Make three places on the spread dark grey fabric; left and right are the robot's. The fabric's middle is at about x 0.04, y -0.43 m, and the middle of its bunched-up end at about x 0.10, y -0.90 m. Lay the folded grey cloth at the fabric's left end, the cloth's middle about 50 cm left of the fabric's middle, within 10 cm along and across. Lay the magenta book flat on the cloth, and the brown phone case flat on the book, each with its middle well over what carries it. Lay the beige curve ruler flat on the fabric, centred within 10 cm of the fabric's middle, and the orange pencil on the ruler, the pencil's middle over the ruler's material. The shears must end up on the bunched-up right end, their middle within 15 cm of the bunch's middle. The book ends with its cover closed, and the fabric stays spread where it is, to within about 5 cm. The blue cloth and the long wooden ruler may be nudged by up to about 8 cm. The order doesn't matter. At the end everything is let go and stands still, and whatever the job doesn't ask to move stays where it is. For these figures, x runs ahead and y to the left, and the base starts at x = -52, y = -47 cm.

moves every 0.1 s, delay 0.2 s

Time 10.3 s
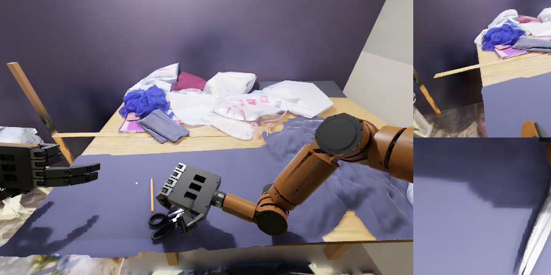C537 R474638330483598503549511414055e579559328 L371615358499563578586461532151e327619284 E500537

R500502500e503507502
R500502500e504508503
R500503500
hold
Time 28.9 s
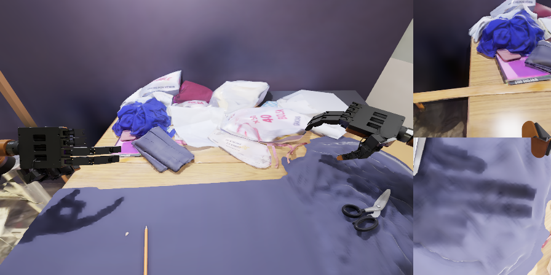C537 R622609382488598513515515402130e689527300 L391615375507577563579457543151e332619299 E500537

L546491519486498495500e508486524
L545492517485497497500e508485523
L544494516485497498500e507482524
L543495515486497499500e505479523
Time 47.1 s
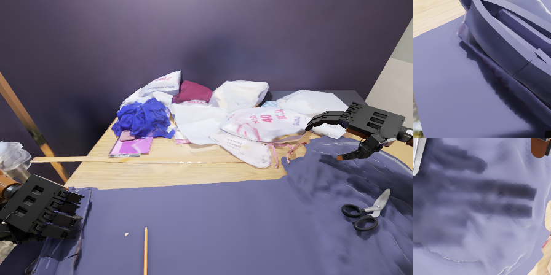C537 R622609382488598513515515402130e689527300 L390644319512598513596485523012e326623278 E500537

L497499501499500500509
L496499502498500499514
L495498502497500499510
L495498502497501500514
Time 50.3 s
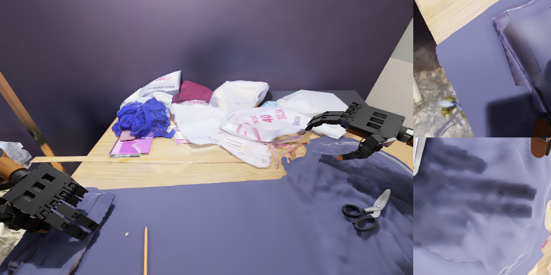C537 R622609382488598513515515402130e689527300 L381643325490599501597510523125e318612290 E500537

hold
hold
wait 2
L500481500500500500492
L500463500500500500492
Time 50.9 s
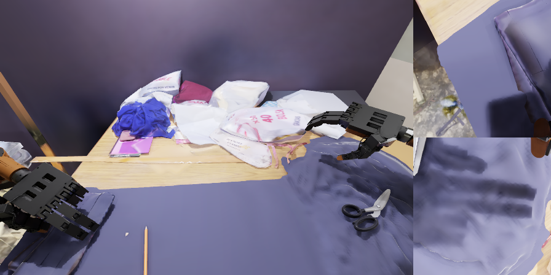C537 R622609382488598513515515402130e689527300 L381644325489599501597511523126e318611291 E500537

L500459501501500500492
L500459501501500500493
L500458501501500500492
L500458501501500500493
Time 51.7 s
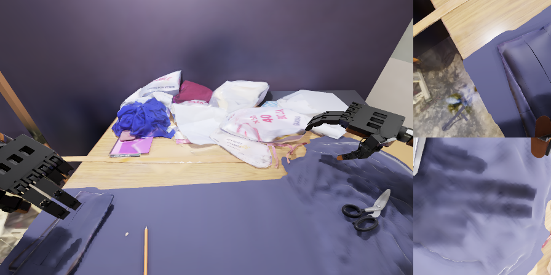C537 R622609382488598513515515402130e689527300 L381616325488599501597511523101e316605299 E500537

hold
B501506501
B502511502
B503515503
B504519503
B505520503
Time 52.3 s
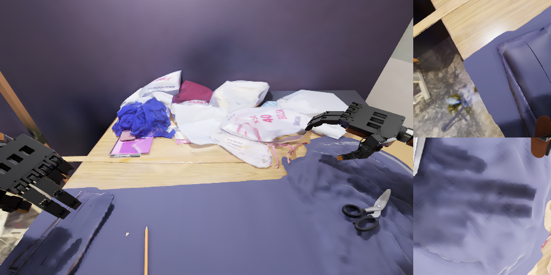C537 R621609382488598513515515402130e688527300 L380616325489599501597511523101e316605299 E500537

B505521503
B505521504
B505521504
B505521504
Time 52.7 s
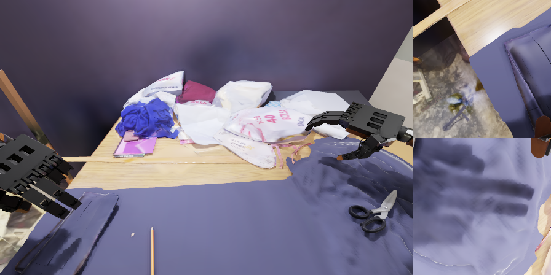C537 R623604382488598513515515402130e690521300 L382611326489599501597511523101e318600300 E500537

B505520504
B505520504
B505520504
B505520503
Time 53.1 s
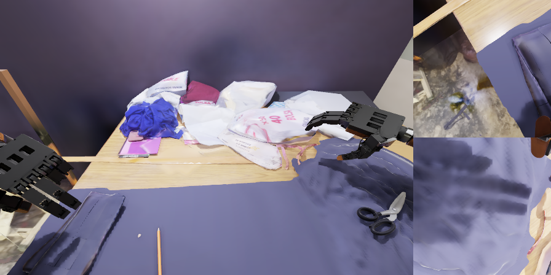C537 R619610382488598513516515402130e687527301 L379616324489599501597511523101e314606298 E500537

B505521503
B505521503
B505521504
B505521504
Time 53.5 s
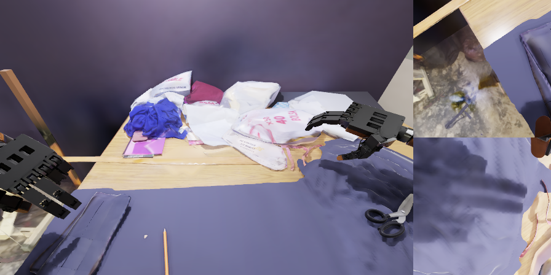C537 R622608384488598513516515402130e690526302 L382615327489599501597511523101e317604301 E500537

B505521504
B505520504
B505520504
B505520504
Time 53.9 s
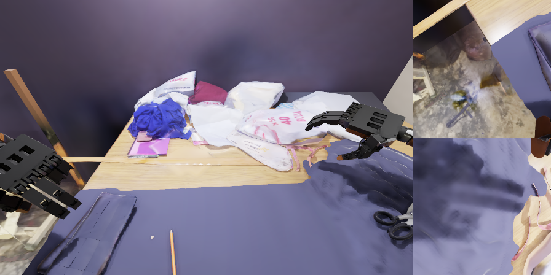C537 R621611381488598513516515402130e688529299 L381618324489599501597511523101e316607298 E500537

B505521504
B505521503
B505521504
B505521504
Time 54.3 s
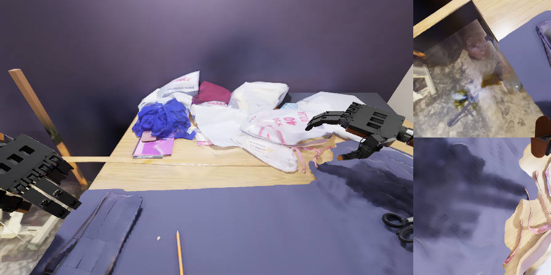C537 R621607380488598513515515402130e688525298 L380614324489599501597511523101e315603298 E500537

B505520504
B506520504
B506520504
B506521504
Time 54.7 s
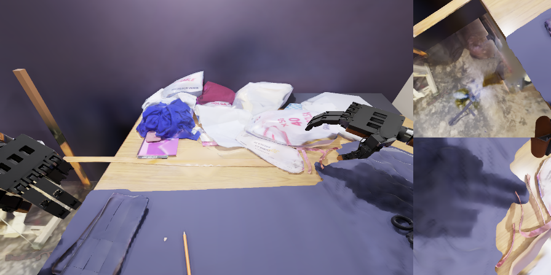C537 R620610382488598513515515402130e687527300 L379617325489599501597511523101e315606300 E500537

B505521503
B505521503
B505521504
B505521504
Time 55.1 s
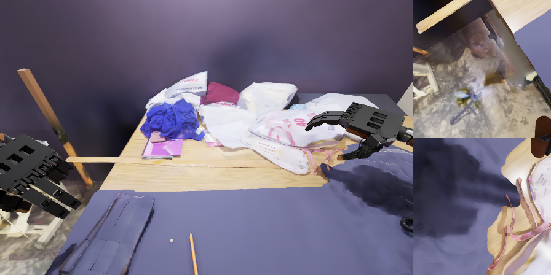C537 R619610380488598513516515402130e686527298 L379617323489599501597511523101e314606297 E500537

B505520504
B505520504
B505520504
B505520504
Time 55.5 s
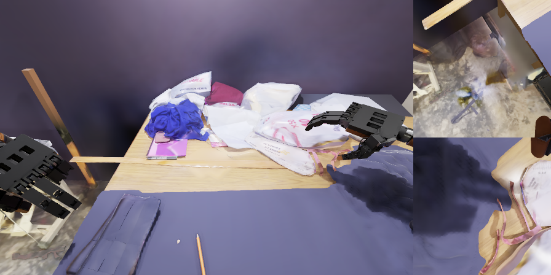C537 R620609381488598513516515403130e688527300 L380616323489599501597511524101e316605296 E500537

B505521504
B505521504
B505521503
B505521503
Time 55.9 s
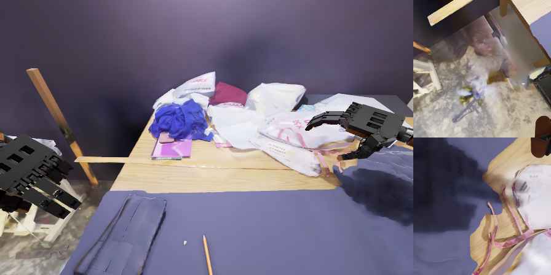C537 R623611381489598514515515402130e689529299 L381618326489599501597511522101e317607301 E500537

B505521504
B505520504
B505520504
B505520504
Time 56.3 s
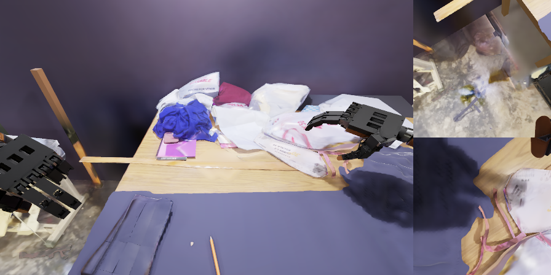C537 R622607380488598513516515402130e689524299 L381614324489599501597511523101e316603298 E500537

B505520504
B505521504
B506521503
B506521503
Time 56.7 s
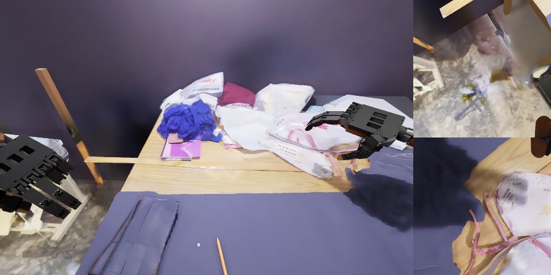C536 R617608385488598513516515402130e684526303 L376615327489599501597511523101e312604301 E500537

B506521504
B505521504
B505521504
B505520504
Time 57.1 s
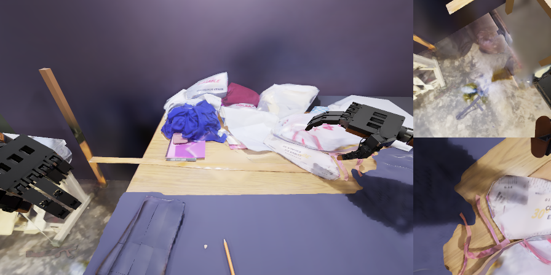C537 R624611381488598513515515402130e691529299 L384618325489599501597511523101e319607299 E500537

B505520504
B505520504
B505520503
B505521504
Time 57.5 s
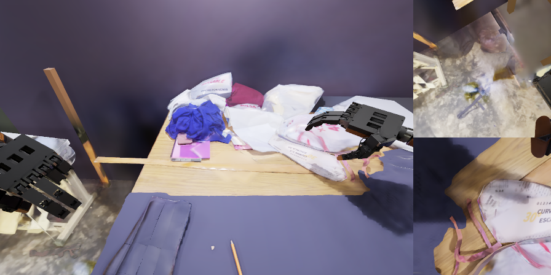C537 R621609381488598513515515402130e688526299 L380616325489599501597511523101e315605299 E500537

B504516503
B503511502
B503506501
hold
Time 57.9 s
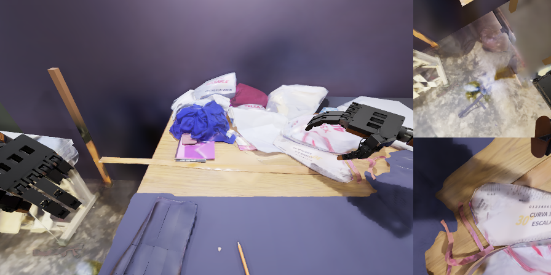C536 R622609382488598513515515402130e690527299 L381616325489599501597511523101e318605299 E500537

hold
hold
hold
hold
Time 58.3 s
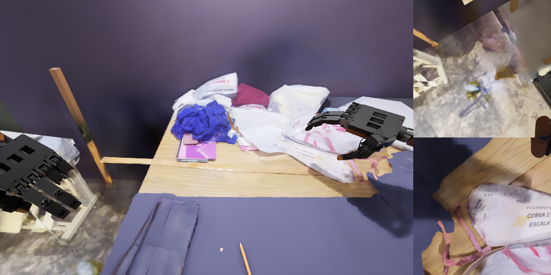C536 R623609381488598513515515402130e690527299 L382616325489599501597511523101e318605299 E500537

R499499500e500500499
R497498503499501501500e499499501
R495497506e497499504
R492495508500502502500e496498506
R490494511499503503500e494497508
R488494513498504503500e492496509
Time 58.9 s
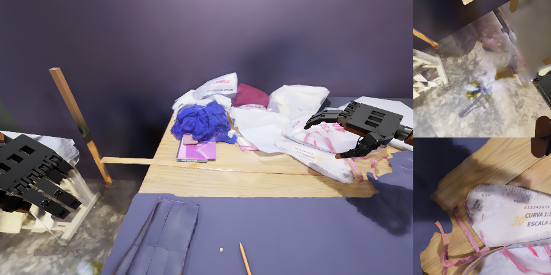C536 R622608383487598513514515402130e689526301 L382616325489599501597511523101e318605299 E500537

R485492515499504503500e491496511
R483491516498504503500e489495513
R483493517497505503500e487494514
R482492518498506504500e485494515
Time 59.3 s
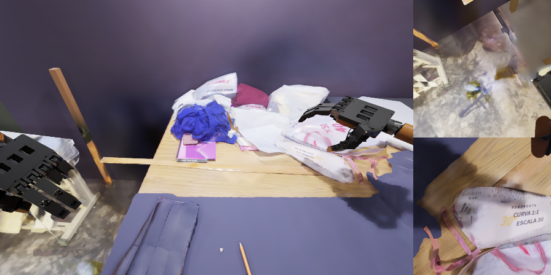C536 R616605389483598512507513401130e686525305 L382616325489599501597511523101e318605299 E500537

R481494518497506504500e483494516
R481496518496507503500e481493516
R481496518495508503500e480492516
R481498517494507503500e478492516
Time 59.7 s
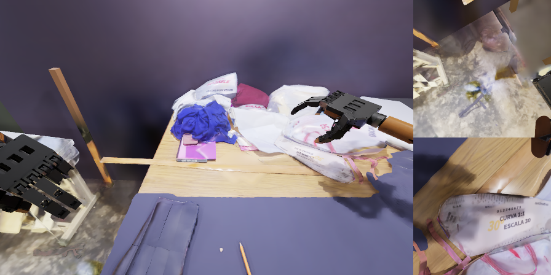C536 R609602398479597509496509400131e679522312 L382616325489599501597511523101e318605299 E500537

R482500517495508503500e476492516
R482502516494509502500e474493516
R483505513493509502500e473492514
R485505512494509501500e471492513
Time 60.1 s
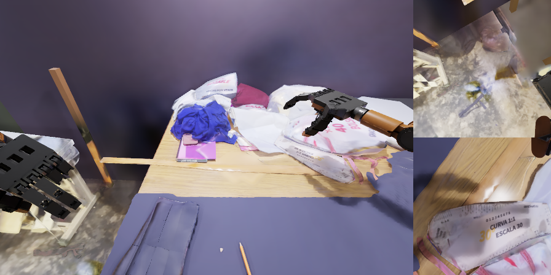C536 R600602407475597503481498402131e667519319 L382616325489599501597511523101e318605299 E500537

R487509510493509500500e470492512
R488510508492510500500e469492511
R490512506492511499500e468492509
R492513503493510499500e467493508
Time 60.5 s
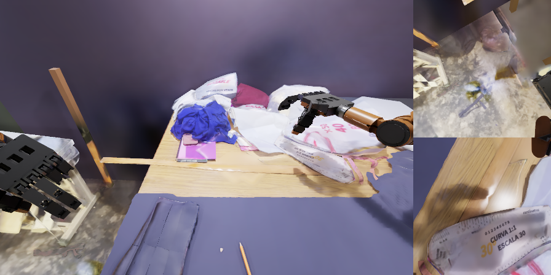C536 R596605411474596498468489406131e656516324 L382616325489599501597511523101e318605299 E500537

R494514501493510498500e467493506
R497514499492511497500e466493504
R498514496493511498500e466493502
R500513495494511497500e467494501
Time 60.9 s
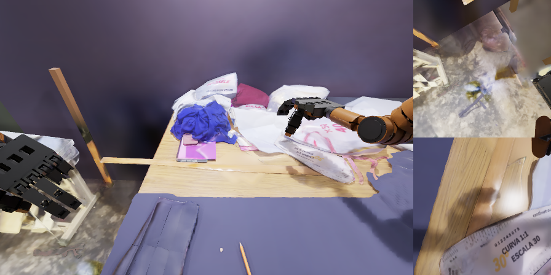C536 R593611413475596491452480415130e642513327 L382616325489599501597511523101e318605299 E500537

R503513493493511496500e467495499
R504512491494511497500e468495497
R505511490495510497500e469496496
R507511489495510496500e470496495
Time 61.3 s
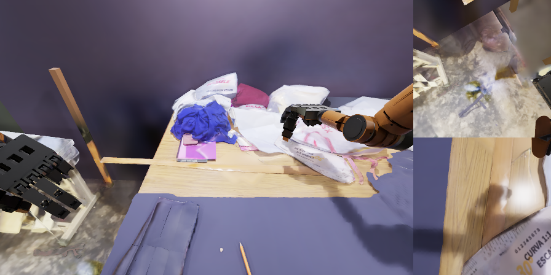C536 R595618410477596485435473429130e626511327 L382616325489599501597511523101e318605299 E500537

R508509488495510496500e471497494
R508507487496510497500e473497493
R509505488497509497500e474498492
R509504488497509497500e476498492
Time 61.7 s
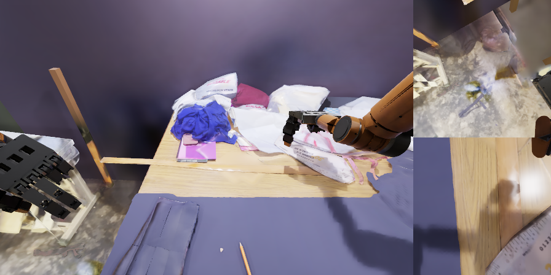C536 R599622405479596481423472442130e614509325 L382616325489599501597511523101e318605299 E500537

R509503488498508497500e478499492
R508503488498507498500e480499492
R508501489498507498500e482499492
R507500491499506498500e484500493
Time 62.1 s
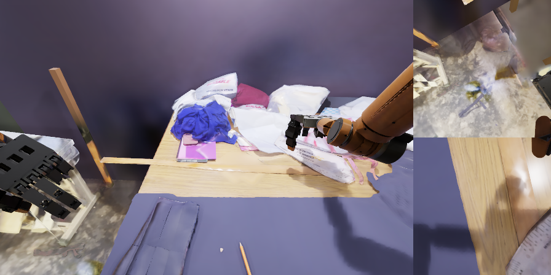C536 R602624400481596480416473452130e605509322 L382616325489599501597511523101e318605299 E500537

R506500492500506498500e486500494
R506500493500505499500e489500494
R504500494499503499500e491499495
R503499496e494499496
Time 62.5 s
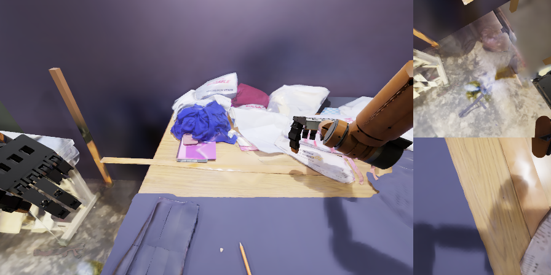C536 R605625396481596481411475461130e599509319 L382616325489599501597511523101e318605299 E500537

R501499498500501500500e497499498
Re499499499
hold
hold
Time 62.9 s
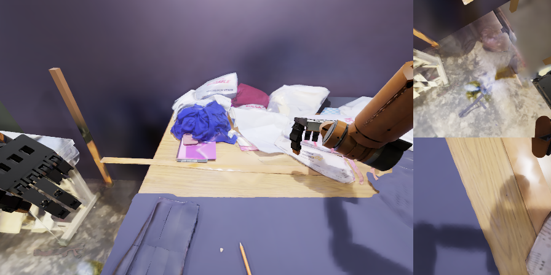C536 R606625394482596480410475464130e596510318 L382616325489599501597511523101e318605299 E500537

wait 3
R502505501500501500508
R503511501500501500508
R503514501
R503510500
R503509500500501500508
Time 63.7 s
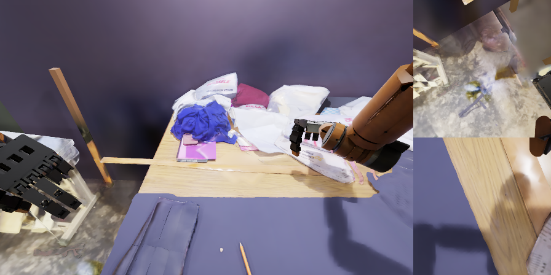C536 R607628395481596481410475465139e596511320 L382616325489599501597511523101e318605299 E500537

R503510501500501500508
R503511500
R503510500
R502507500
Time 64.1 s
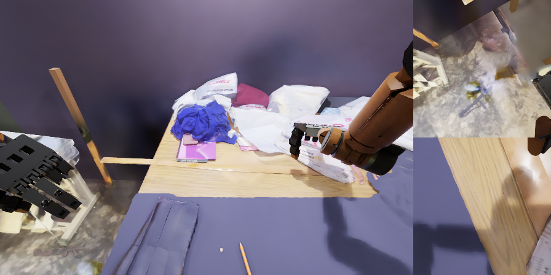C536 R608632395481596481410475465146e595514322 L382616325489599501597511523101e318605299 E500537

R501506500500501500505
R501506501500501500505
R501507501
R501506500
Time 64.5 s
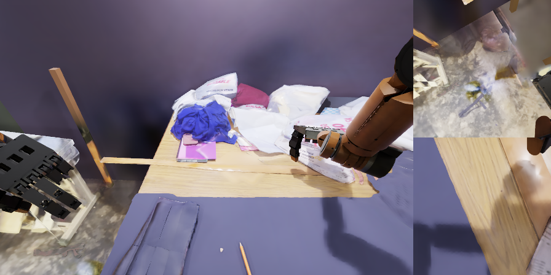C536 R609635395481596481409475466149e595517324 L382616325489599501597511523101e318605299 E500537

R501505500
R501505500
R501505500
R501503500
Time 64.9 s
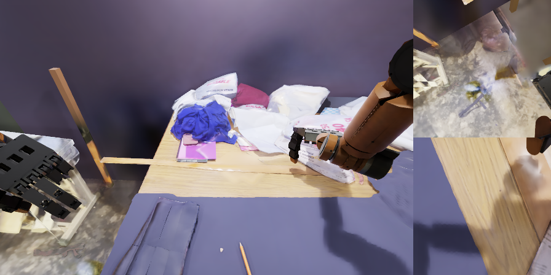C536 R609638395481596481409475466150e594519325 L382616325489599501597511523101e318605299 E500537

R500502500
R500503500
R500503500
R500503500
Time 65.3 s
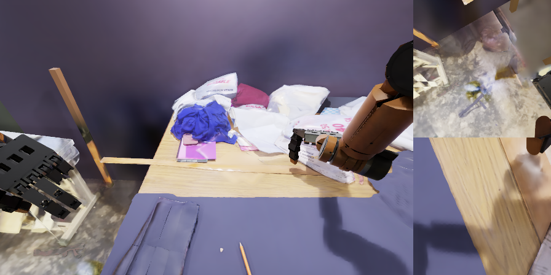C536 R610639395481596481409475466150e594520326 L382616325489599501597511523101e318605299 E500537

R500503500
R500503500
R500502500
R500502500
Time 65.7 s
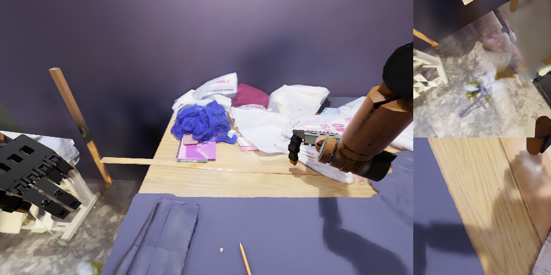C536 R610640395481596481409475466150e594521326 L382616325489599501597511523101e318605299 E500537

R500502500
R500502500
R500503500
R500503500
